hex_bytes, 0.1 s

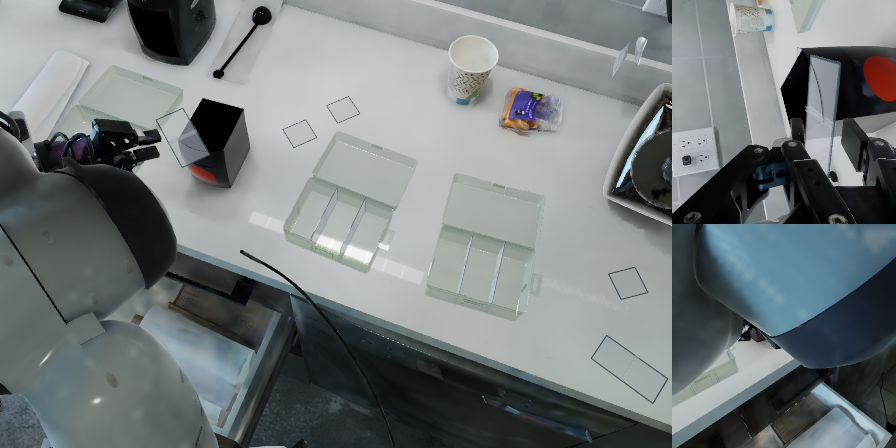R -294 814 555, 81 33 48, -29 94 -17, 31. Camera 962, 0 89 45, 100 0 0

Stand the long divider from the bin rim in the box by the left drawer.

7FA82B8038D97FE809A2A
